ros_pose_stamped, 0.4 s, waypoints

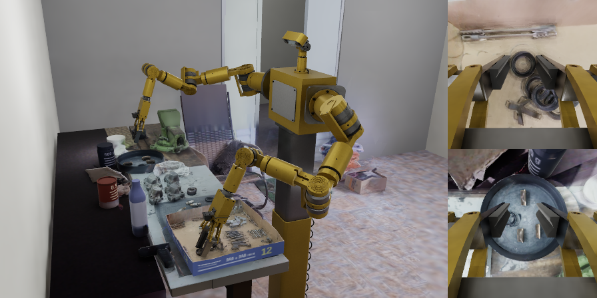R 667 -471 156, 31 0 -95, 1 -100 0, 43. L 579 458 21, 43 0 -90, 0 -100 0, 42. Camera 936 1678 869, -32 -88 -34, -94 34 0
right_pose: {position: {x: 0.6670, y: -0.4707, z: 0.1556}, orientation: {x: 0.987, y: 0.005, z: 0.158, w: 0.001}}
right_gripper: {position: 0.0426}
left_pose: {position: {x: 0.5789, y: 0.4579, z: 0.0214}, orientation: {x: 0.976, y: 0.001, z: 0.219, w: 0.002}}
left_gripper: {position: 0.0420}

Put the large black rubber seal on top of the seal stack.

right_pose: {position: {x: 0.6671, y: -0.4706, z: 0.1557}, orientation: {x: 0.987, y: 0.004, z: 0.158, w: 0.001}}
right_gripper: {position: 0.0440}
left_pose: {position: {x: 0.5641, y: 0.4461, z: 0.0836}, orientation: {x: 0.976, y: 0.002, z: 0.220, w: 0.002}}
left_gripper: {position: 0.0370}
